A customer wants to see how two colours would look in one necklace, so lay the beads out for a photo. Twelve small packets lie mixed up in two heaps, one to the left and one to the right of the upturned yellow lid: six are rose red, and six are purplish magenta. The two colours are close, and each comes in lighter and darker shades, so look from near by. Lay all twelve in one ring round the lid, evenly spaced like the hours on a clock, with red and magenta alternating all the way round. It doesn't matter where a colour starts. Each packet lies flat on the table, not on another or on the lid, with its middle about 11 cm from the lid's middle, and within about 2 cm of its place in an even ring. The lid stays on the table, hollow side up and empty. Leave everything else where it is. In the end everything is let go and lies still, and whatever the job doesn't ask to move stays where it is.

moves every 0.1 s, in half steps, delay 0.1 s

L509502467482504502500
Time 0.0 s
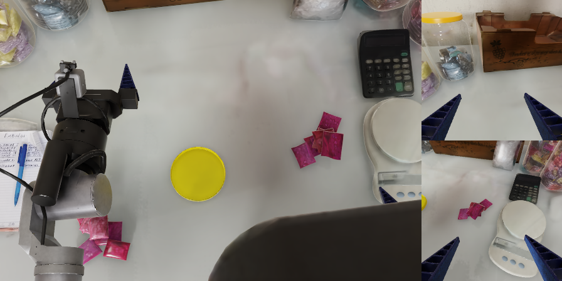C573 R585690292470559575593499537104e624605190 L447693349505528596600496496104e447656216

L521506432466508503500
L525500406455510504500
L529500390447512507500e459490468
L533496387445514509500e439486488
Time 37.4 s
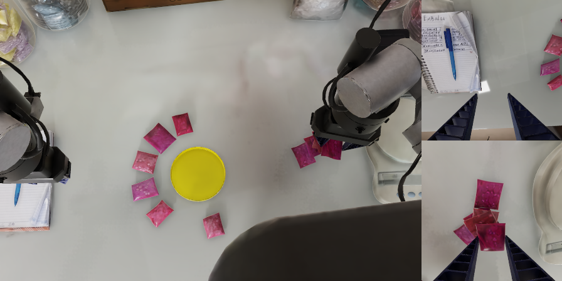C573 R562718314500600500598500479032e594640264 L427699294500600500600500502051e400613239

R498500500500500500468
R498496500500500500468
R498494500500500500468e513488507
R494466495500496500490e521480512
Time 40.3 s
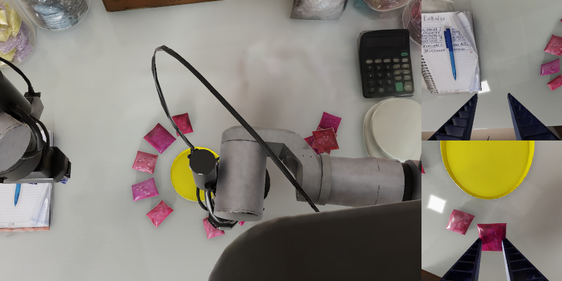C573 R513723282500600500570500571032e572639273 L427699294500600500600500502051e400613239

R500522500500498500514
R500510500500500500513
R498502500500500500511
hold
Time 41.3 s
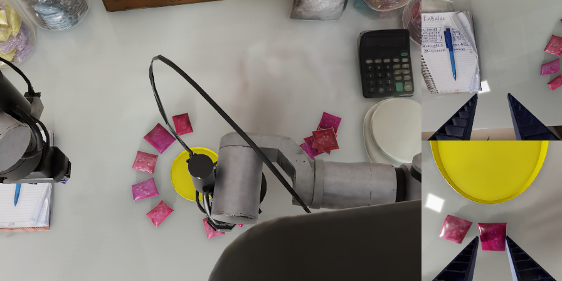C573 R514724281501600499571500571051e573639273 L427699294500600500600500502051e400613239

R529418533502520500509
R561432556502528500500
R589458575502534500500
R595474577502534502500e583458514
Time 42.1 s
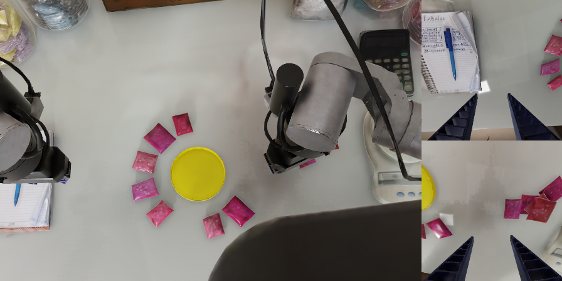C573 R545708307501600500593500535059e596627277 L427699294500600500600500502051e400613239

R586488566500530500500
R573490559502524500500
R537496530500512500500
R515498511
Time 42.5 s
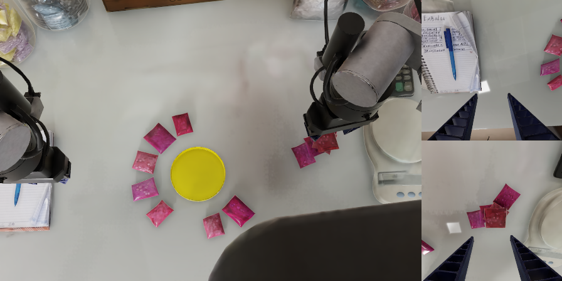C573 R560706318501600500598499520059e602623276 L427699294500600500600500502051e400613239

hold
hold
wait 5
R498538500
R498578500
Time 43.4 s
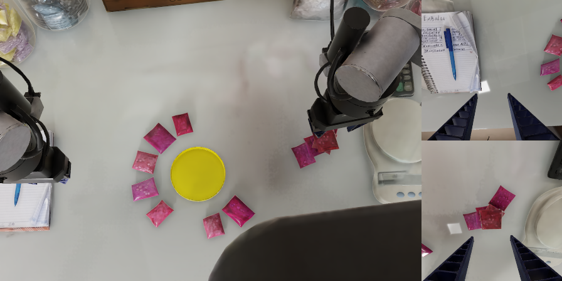C573 R559711319500600500598500520059e600624276 L427699294500600500600500502051e400613239

R501580492
R507558493
R504530498500502500460
R504514496500502500460
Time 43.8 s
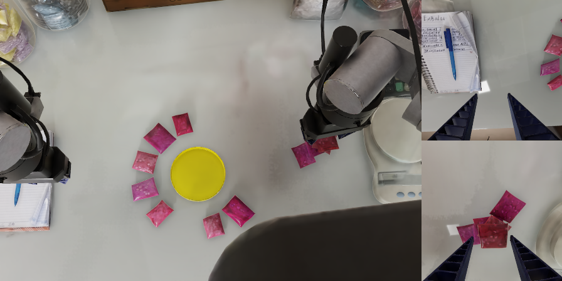C573 R559720318500600500598500519046e597628275 L427699294500600500600500502051e400613239

R502504500500500500460
R500502498500500500466
R500498498500500500466
R500496498500500500466
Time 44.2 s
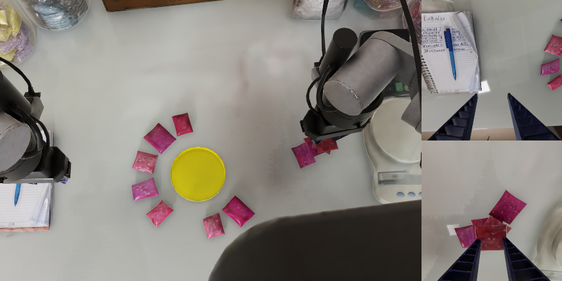C573 R559720318500600500598500520035e598627275 L427699294500600500600500502051e400613239

R498468500500504500490
R492442501500508500490
R467444509502516500490
R447458511502526500490
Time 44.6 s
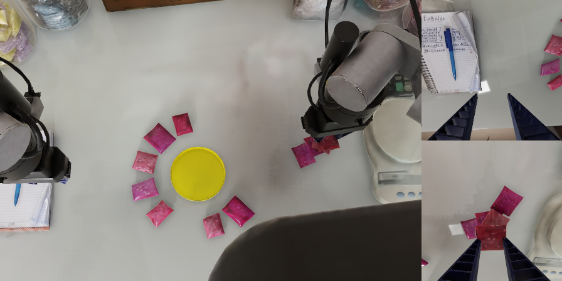C573 R557712317501600499599499512035e598626276 L427699294500600500600500502051e400613239

R461478506502516500490
R487492507
hold
hold
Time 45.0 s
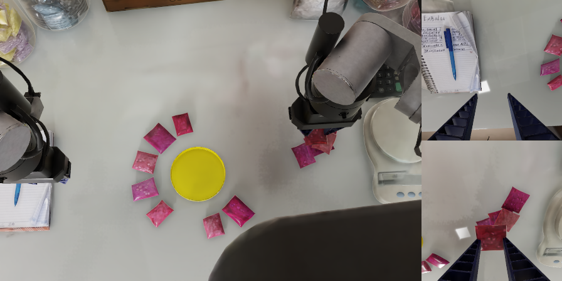C573 R552710318501600500600499506035e593627278 L427699294500600500600500502051e400613239

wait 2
R465504505500520500490
R429510507500542502490
R390512512502556502490
R382514515502566500490
R372514514502568500490
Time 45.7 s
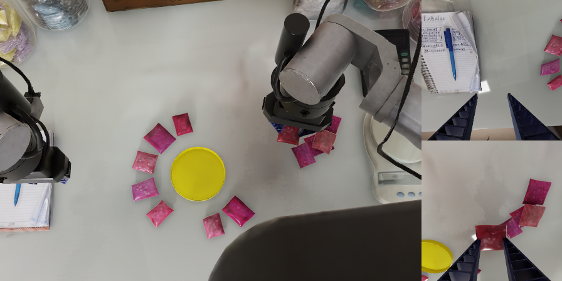C573 R532713320500600500594500466035e579629280 L427699294500600500600500502051e400613239

R376516514502570500490
R411540510500554500490
R449564507500538500490
R488560503500522498490
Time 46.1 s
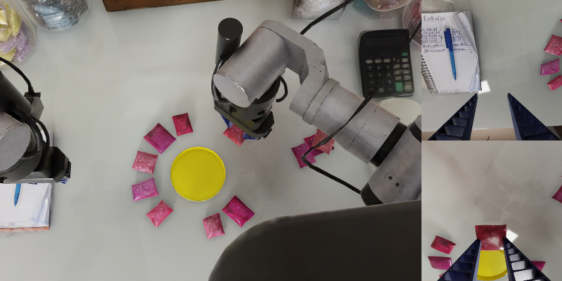C573 R513721322501600501574500432035e560630280 L427699294500600500600500502051e400613239

R498540500500506500490
R504520504500500500514
R502508502500500500513
R498500502500500500512
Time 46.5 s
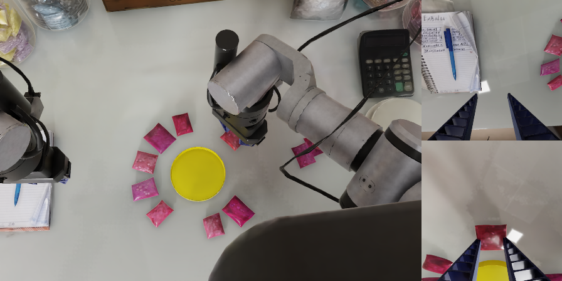C573 R513726322501600501572500430046e555630279 L427699294500600500600500502051e400613239

Re499492506
hold
R505498507
hold
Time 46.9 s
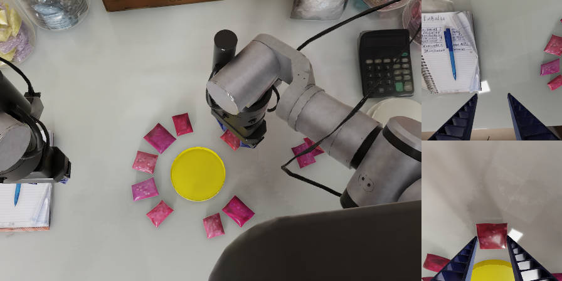C573 R513726322501600501572500430047e555630280 L427699294500600500600500502051e400613239

hold
hold
hold
hold
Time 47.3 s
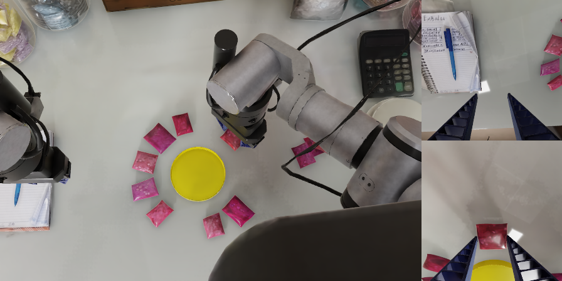C573 R513726322501600501572500430047e555629280 L427699294500600500600500502051e400613239

hold
R502468500500488500512
R504438500500476500512
R526438496500446502507
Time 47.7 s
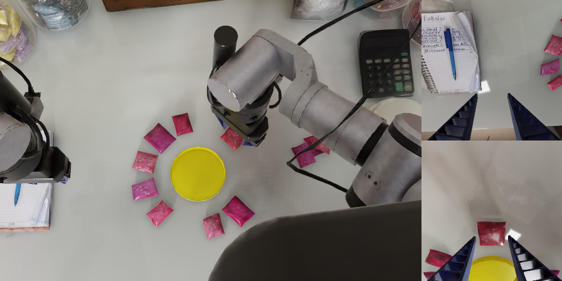C573 R514720323501600501577500436058e560629281 L427699294500600500600500502051e400613239

R547452492500424502500
R571476491500420498500
R573488489498418500500
R580496487498418498500
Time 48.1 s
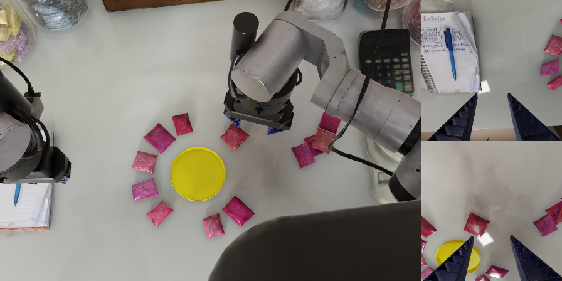C573 R526713322500600501599501490059e573627283 L427699294500600500600500502051e400613239

R579494489500420498500
R578494485498420500500
R580494487498420500500
R578494487498420498500
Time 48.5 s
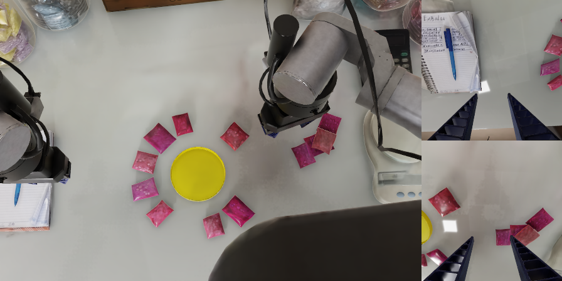C573 R542711320500600501588500548059e588623283 L427699294500600500600500502051e400613239

R576494487498420498500
R574496487498422500500
R574496487500426500500
R541498490500458500500
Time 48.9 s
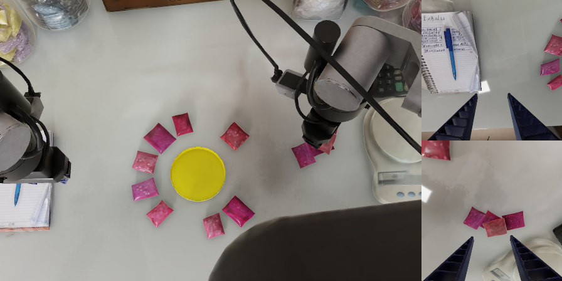C573 R558709319500600501547499588059e599619281 L427699294500600500600500502051e400613239

R511502493498490500500e509506491
R494502495e496510496
R498502496
hold
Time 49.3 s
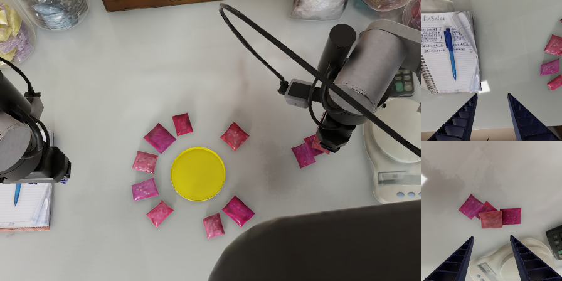C573 R559709318500600500543500590059e601619279 L427699294500600500600500502051e400613239

hold
R500538498500496500500
R498576498500490500500
R501576492498494500500
R503552494
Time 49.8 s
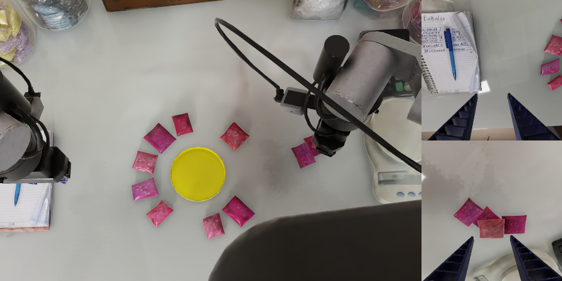C573 R559720318500600500540500592059e599622278 L427699294500600500600500502051e400613239

R504526500500500498460
R502514498500500498460
R500504500500500500460
R500502500500500500460
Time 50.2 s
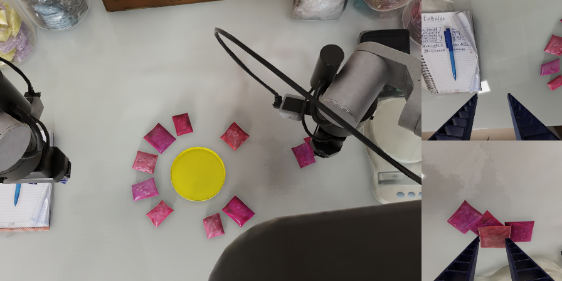C573 R559723318501600500540499592041e597624278 L427699294500600500600500502051e400613239

R500498498500500500460
R500496498500500500460
R494468495500504500490
R491442493500506500490
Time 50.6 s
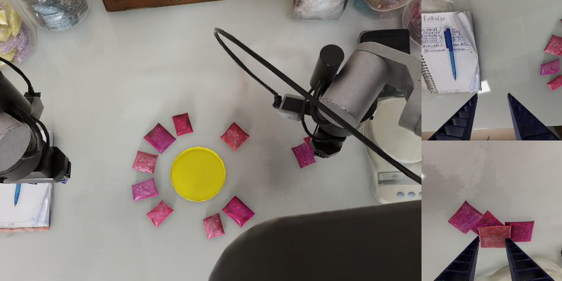C573 R559721317501600500541500591041e598624278 L427699294500600500600500502051e400613239

R469444489502516502490
R452458479502524500490
R465480485500514500490
R484492498
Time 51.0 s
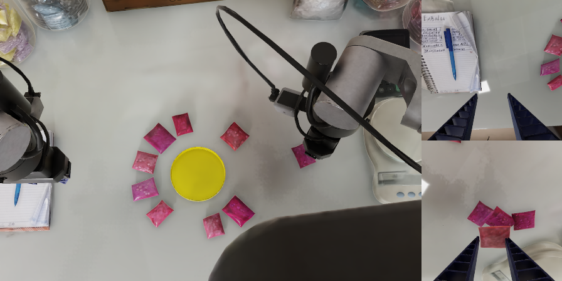C573 R553713314501600500552500585041e599622279 L427699294500600500600500502051e400613239

R500498504
hold
hold
hold
hold
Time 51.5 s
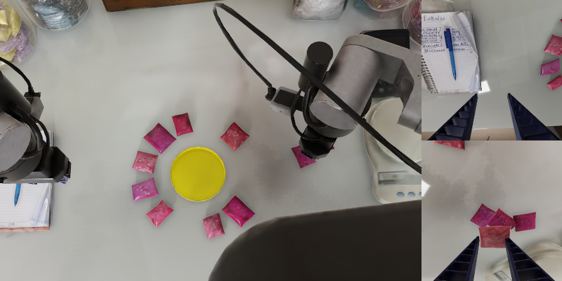C573 R553713314501600500552499585041e597623279 L427699294500600500600500502051e400613239

hold
R473502483500530500490
R447506469500558500490
R428510457500570502490
R430512455500574502490
R428512453500574502490
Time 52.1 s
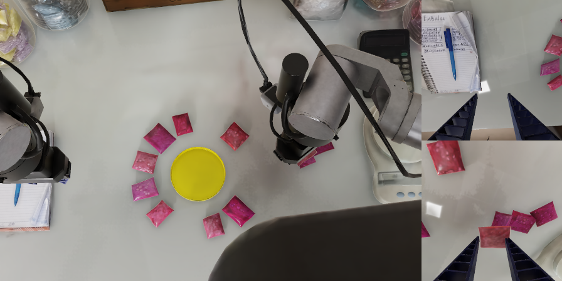C573 R540714307501600500587499550042e591628278 L427699294500600500600500502051e400613239

R428512453498574500490
R428512455498574500490
R430512455500576500490
R447532463500562502490
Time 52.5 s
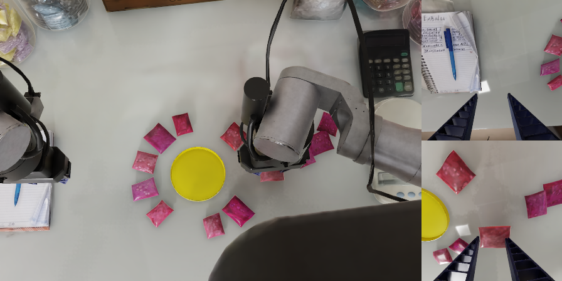C573 R526716299501600500600499495042e582636274 L427699294500600500600500502051e400613239

R459550470500546502490
R483550484498526500490
R495540491498506500490
R504526498500500498514
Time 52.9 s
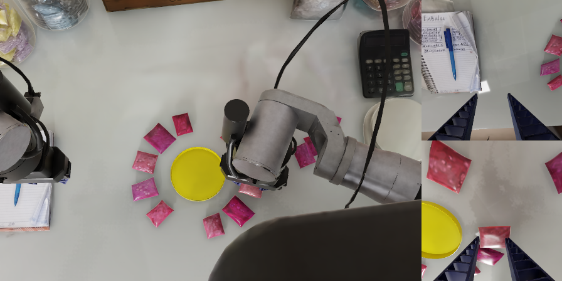C573 R520724296500600500597500475042e577641270 L427699294500600500600500502051e400613239

R502514496500500500513
R500506496500500500511
R502504496
R504502498
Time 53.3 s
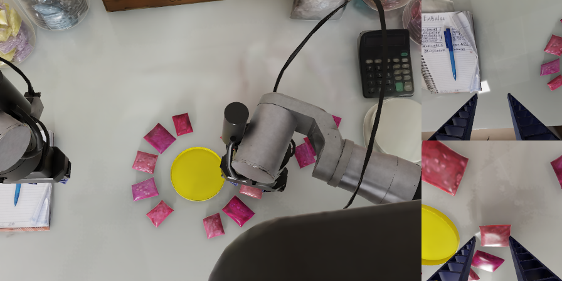C573 R520726295500600500597500475053e577640270 L427699294500600500600500502051e400613239

R502502498
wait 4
R506464503500502500507
R510426505500504500507
R545430538502506502500
R580452566502508502500
R609472579502512500500
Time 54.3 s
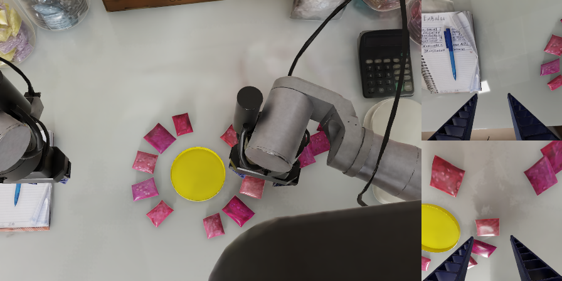C573 R530715301500600499596499471060e584637272 L427699294500600500600500502051e400613239

R607480576500512500500
R611486577500512500500
R609486579502512500500
R592486569502512500500
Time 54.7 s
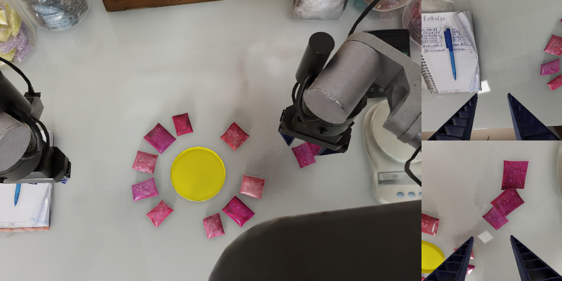C573 R552712315500600499593499464060e595631273 L427699294500600500600500502051e400613239

R577486558502510500500
R539490534
R513494515
R496496504
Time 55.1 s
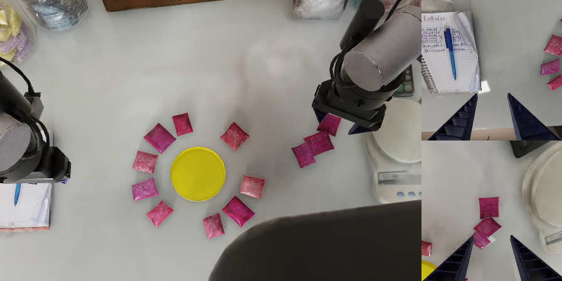C573 R562710322501600500592499460060e599628274 L427699294500600500600500502051e400613239

R496496504
R496498504
R498498504
hold
hold
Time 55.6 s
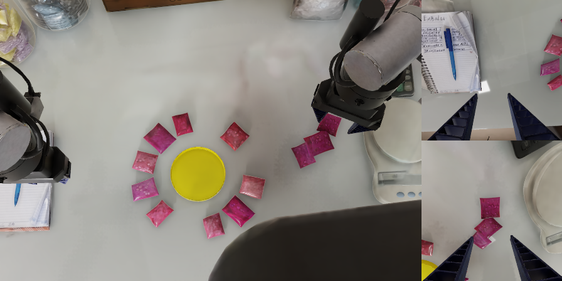C573 R562710323500600500592500460060e599628274 L427699294500600500600500502051e400613239

hold
R503526512515498493496
R508554525529496487500
R507570513523496488500
R507568509517498494500
R509552507508500497500
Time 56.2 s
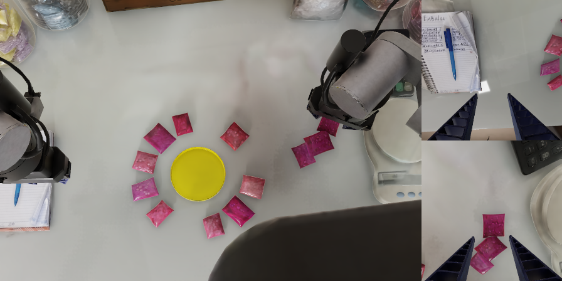C573 R563721329507598519593501462056e598632271 L427699294500600500600500502051e400613239

R508540497
R504522498498500498460
R504512496498500498460
R502504500500500498460
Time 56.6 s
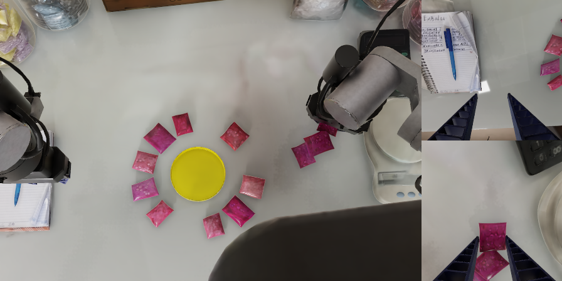C573 R563726329508598519592500462033e596634270 L427699294500600500600500502051e400613239

R502502498500500500467
R502500498500500500467
R502496498500500500467
R496464498
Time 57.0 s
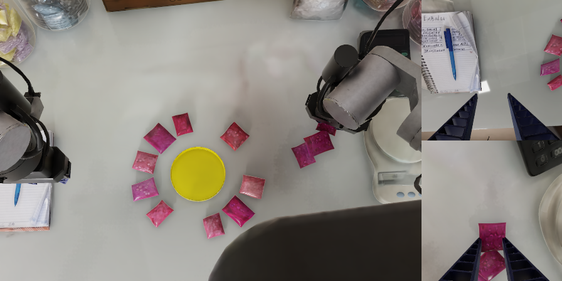C573 R563726329507598519593500462033e597633271 L427699294500600500600500502051e400613239

R490436497500500500490
R468432503504496504490
R449442503506494505490
R466468501
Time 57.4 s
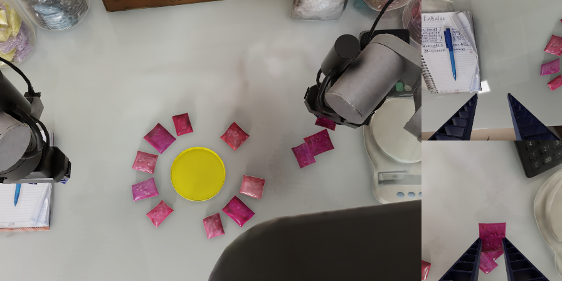C573 R558714328505598520593502464033e599631271 L427699294500600500600500502051e400613239

R488490501
R504502498
R504502498
R504502498
R502502498
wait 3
R464504499502498502490
R426506499502496504490
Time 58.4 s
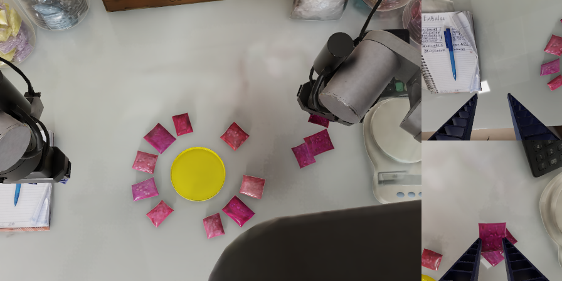C573 R554713329505597522593503465033e595631273 L427699294500600500600500502051e400613239

R385506501503492508490
R375504506505492509490
R367506503505492509490
R367506505505492509490
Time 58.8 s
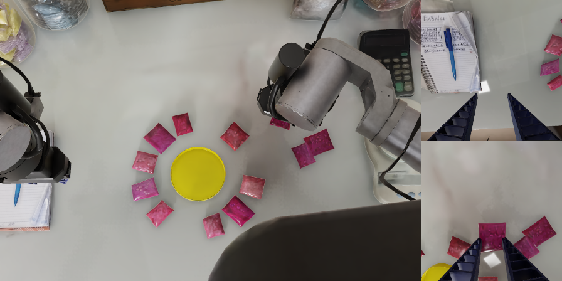C573 R530714329498597524595509470033e582634275 L427699294500600500600500502051e400613239

R367506505505492507490
R367506505505492507490
R395524504505494507490
R427544503504496504490
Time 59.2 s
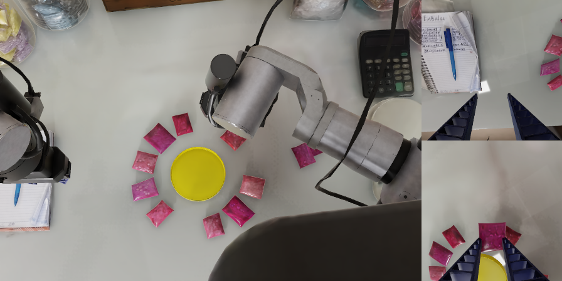C573 R503717329491596528595516475033e564635277 L427699294500600500600500502051e400613239

R470548501
R492536503
R504520504502500500514
R498508502500500500512
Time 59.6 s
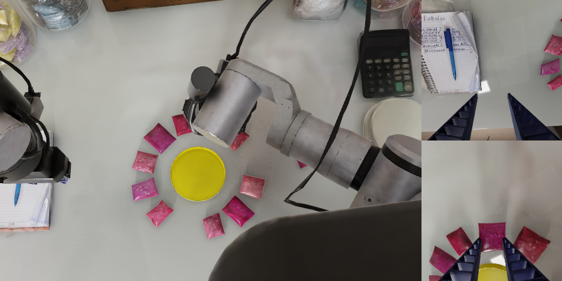C573 R500725330491595528596517476034e557635276 L427699294500600500600500502051e400613239

R496502500500500500510e501490510
R496498502e503490510
R501496506
R498496504
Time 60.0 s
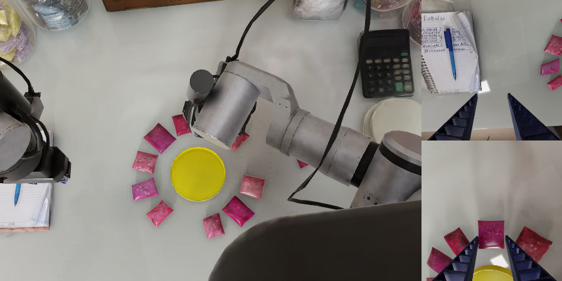C573 R500725329491596528595516475044e556634277 L427699294500600500600500502051e400613239

R500498504
R498498502
hold
hold
